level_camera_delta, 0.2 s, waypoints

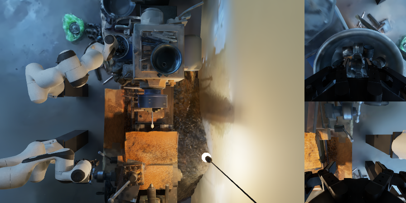R -370 1672 -392, -5 100 1, -100 -5 2, 85. L -240 2056 414, 0 100 -1, -89 1 46, 36. Camera 1981, 3 100 0, 100 -3 0

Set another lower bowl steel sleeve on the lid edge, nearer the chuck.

L502505503501500500499
